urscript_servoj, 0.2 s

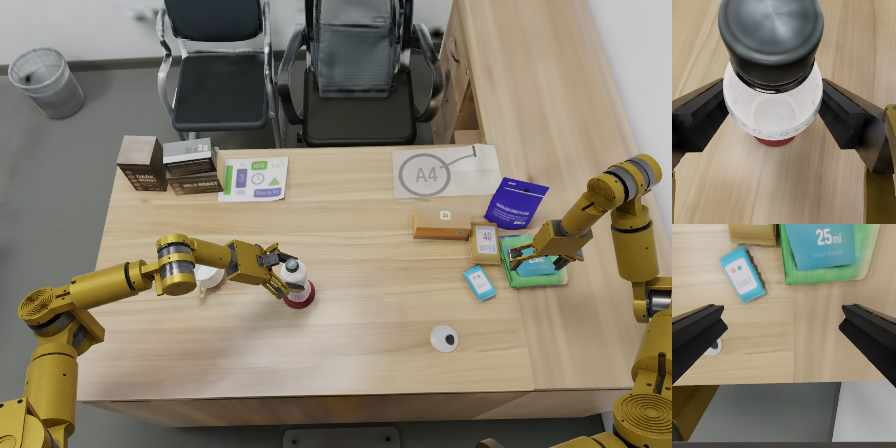R joints -47 39 86 -99 56 135 28, 440 -474 200, 2 -1 -100, -3 -100 1, 91. L joints 23 58 -14 -95 -72 58 2, 464 98 139, 13 -57 -81, -98 -21 0, 66. Camera 9 -7 1324, 45 0 -89, -3 -100 -2
servoj([-0.8151, 0.6883, 1.5010, -1.7271, 0.9851, 2.3544, 0.4910]) # right
rq_move(0) # right
servoj([0.4032, 1.0120, -0.2462, -1.6603, -1.2545, 1.0148, 0.0410]) # left
rq_move(70) # left

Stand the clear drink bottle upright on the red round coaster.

servoj([0.4022, 1.0169, -0.2413, -1.6596, -1.2468, 1.0187, 0.0315]) # left
rq_move(111) # left
